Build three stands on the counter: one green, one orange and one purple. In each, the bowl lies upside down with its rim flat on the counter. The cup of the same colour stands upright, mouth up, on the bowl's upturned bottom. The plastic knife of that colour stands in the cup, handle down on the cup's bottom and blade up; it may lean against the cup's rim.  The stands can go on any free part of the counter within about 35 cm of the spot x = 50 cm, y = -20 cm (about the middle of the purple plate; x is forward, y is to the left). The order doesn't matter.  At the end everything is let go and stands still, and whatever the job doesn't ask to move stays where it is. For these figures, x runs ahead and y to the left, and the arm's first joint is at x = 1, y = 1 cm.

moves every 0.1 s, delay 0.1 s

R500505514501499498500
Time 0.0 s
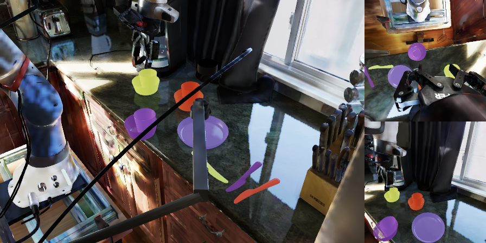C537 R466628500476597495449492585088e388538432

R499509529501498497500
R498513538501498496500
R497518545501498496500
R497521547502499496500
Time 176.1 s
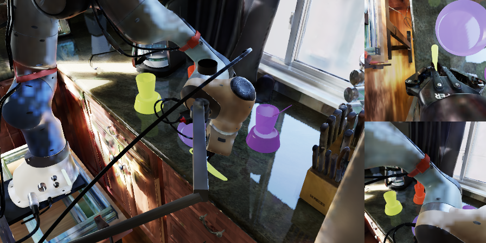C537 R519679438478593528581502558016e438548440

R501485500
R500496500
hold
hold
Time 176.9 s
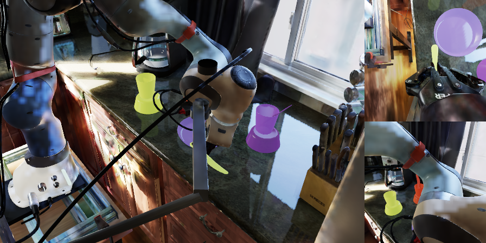C537 R519674438478594528582502557016e434546440

R509483513499497494490
R516465527498493487490
R521458537498492483490
R521458543498492482490
R516464542498493483490
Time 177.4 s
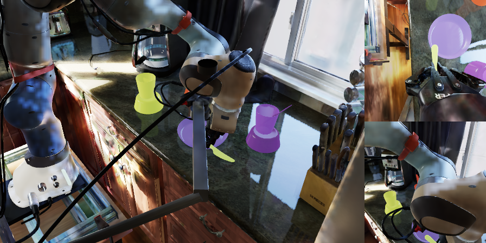C537 R524667445485596525578496562016e430544441

R509477529498495487490
R508482528497495488490
R509483530497494487490
R511481536497494486490
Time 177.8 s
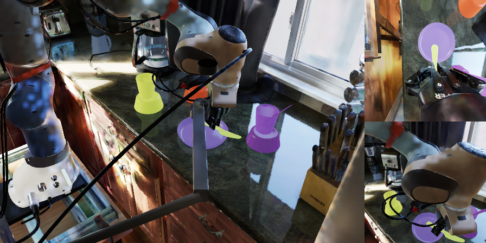C537 R528659455496597523573488567016e423541442

R508483530498495488490
R506482532497495488490
R505481533497495487490
R505480538496494486490
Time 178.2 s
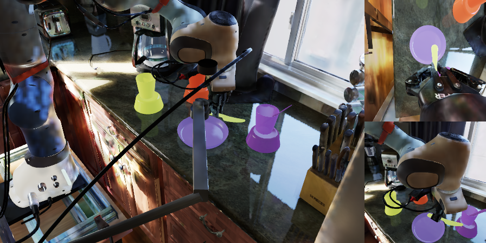C537 R531654466505598520567482572016e419540443

R503483531497495488490
R500483532497495488490
R499482533496495488490
R497480538496494487490
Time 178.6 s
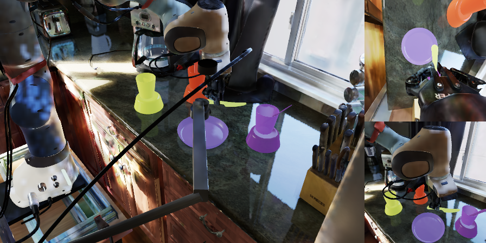C537 R533649477514598516560478577016e415539444

R496483532497495489490
R493483532497495488490
R490483532496494488490
R488481536495494487490
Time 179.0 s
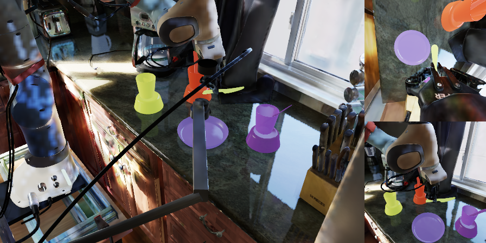C537 R532645488524596513553476581016e412539445

R488484530497495489490
R484484530497495489490
R480483529496494488490
R476482532495494487490
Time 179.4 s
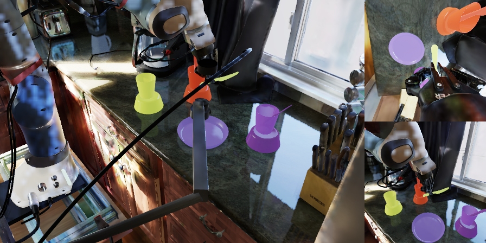C537 R528640498533594510546475585016e407538445

R479485526496495490490
R475485525496495490490
R472485523495494489490
R468484525494494488490
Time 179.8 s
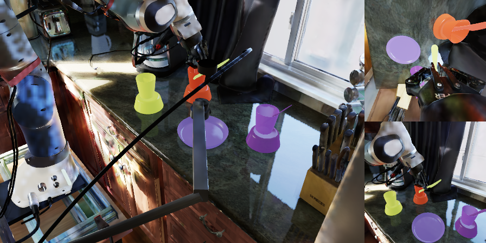C537 R522636507541591506539476589016e401537445

R472487520496495490490
R469488516496495490490
R466488513494495489490
R461488514493494488490
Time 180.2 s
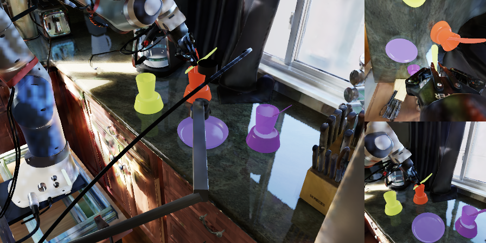C537 R513633515550587503532478592016e394537444

R467490510494495490490
R465490506493496491490
R463491502492496490490
R458490504491496489490
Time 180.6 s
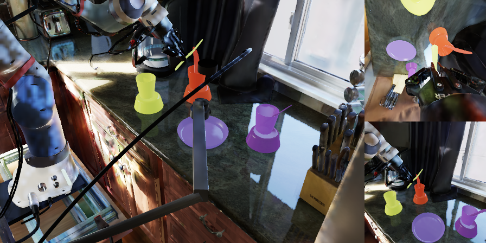C537 R503631520558582501525481595016e386538444

R465492502493497491490
R463493500492497490490
R461494498491496490490
R457495500490495489490
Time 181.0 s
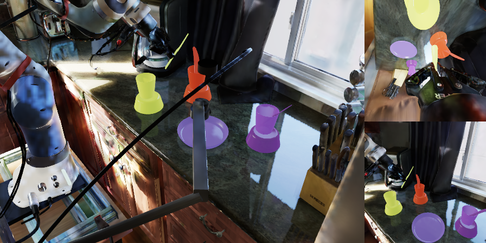C537 R490629523566575497519488597016e375540442

R462495499492496491490
R466498497493497492490
R472500496493497493490
R476503496494497493490
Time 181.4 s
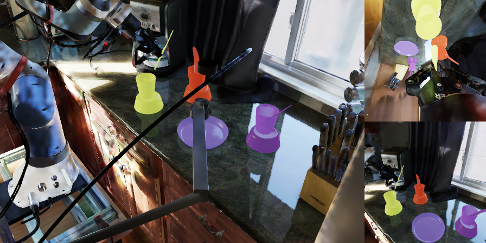C537 R481629524571570494515493599016e368542439

R479504497494498494490
R483503497495498495490
R486502498496498496490
R488501499497498497490
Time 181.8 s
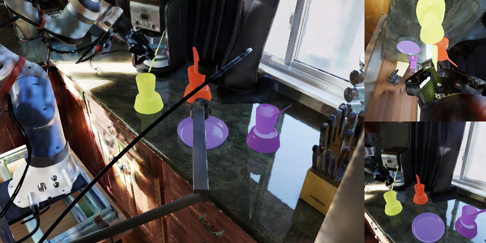C537 R475631523575566492513497599016e363544438

R488501499497498497490
R488501499497498497490
R488501500497498497490
R491501500497498497490
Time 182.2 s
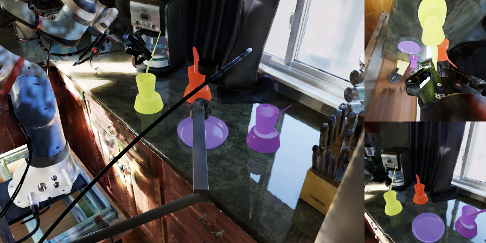C537 R472631523576564491512499599016e362545437

R494500500498499498490
R496499500
R497499500
R497499500
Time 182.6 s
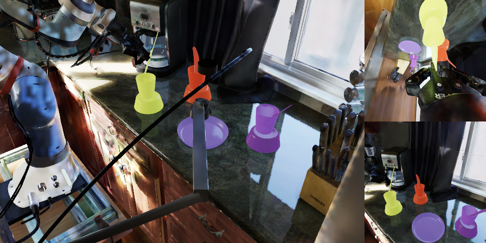C537 R471632523577563490512500599016e361545437

R497499500
R498499500
hold
hold
